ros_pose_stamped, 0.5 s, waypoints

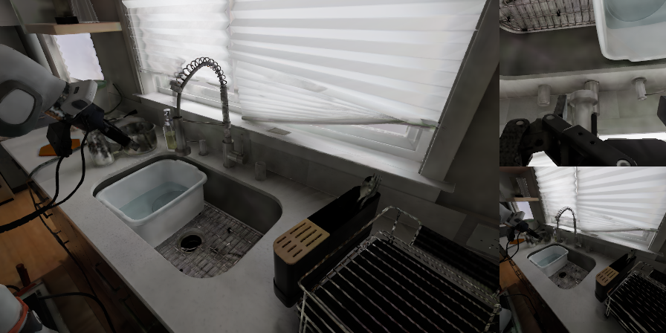R 425 137 240, 63 -6 -78, 11 99 1, 84. Camera 156 -567 560, 63 57 -52, 66 -75 -2
pose: {position: {x: 0.4245, y: 0.1370, z: 0.2397}, orientation: {x: 0.055, y: 0.941, z: -0.012, w: 0.333}}
gripper: {position: 0.0840}

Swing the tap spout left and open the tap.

pose: {position: {x: 0.4633, y: 0.1230, z: 0.2597}, orientation: {x: 0.082, y: 0.901, z: -0.041, w: 0.424}}
